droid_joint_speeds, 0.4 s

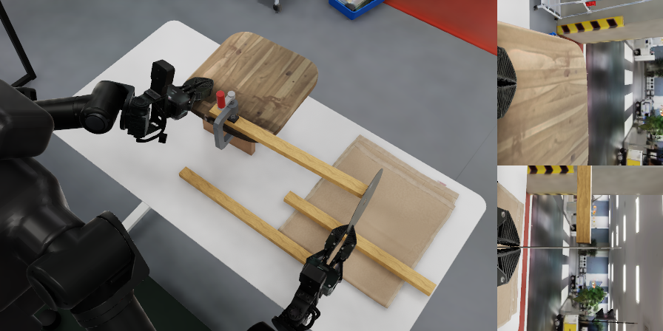R joints 7 -41 16 -69 -46 -40 9, 503 -438 136, 99 10 3, 10 -100 2, 2. L joints -29 30 -49 -109 54 22 57, 592 80 210, 94 -1 -33, -1 -100 0, 0. Camera -68 -611 1270, 41 35 -84, 64 -77 -1

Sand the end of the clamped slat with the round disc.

[0.02, -0.01, 0.01, -0.05, 0.03, 0.01, -0.05, 1.00, 0.00, 0.00, 0.00, 0.00, 0.00, 0.00, 0.00, 1.00]
